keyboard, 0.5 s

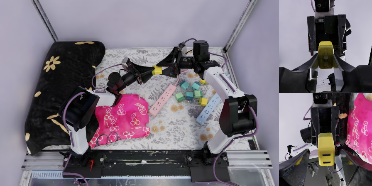R 93 685 545, -92 27 27, 28 96 -3, 57. L 52 698 543, 83 -21 52, -25 -97 2, 27. Camera 964, -1 86 51, 100 1 0

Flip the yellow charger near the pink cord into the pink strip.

R> r1 x44 L> x14
